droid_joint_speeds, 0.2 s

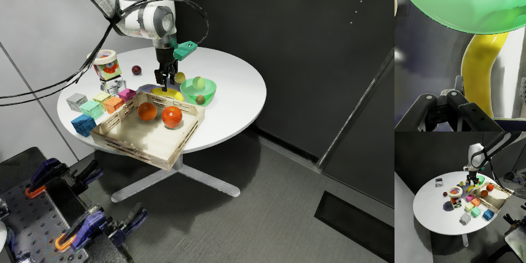R joints -4 54 22 -81 -23 130 -80, 695 163 62, -4 0 -100, -96 -27 3, 65. Camera 205 -412 490, 56 48 -68, 64 -77 -1

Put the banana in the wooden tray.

[0.05, 0.12, -0.06, 0.06, -0.02, 0.07, 0.05, 0.27]
